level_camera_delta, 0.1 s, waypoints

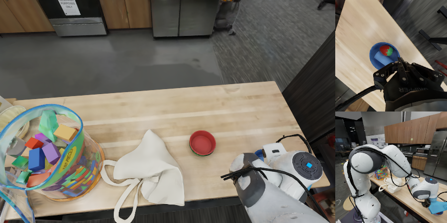R 386 774 181, 15 97 17, -61 23 -76, 5. Camera 826, 0 85 53, 100 0 0

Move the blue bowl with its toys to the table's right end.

R505506502501499500496
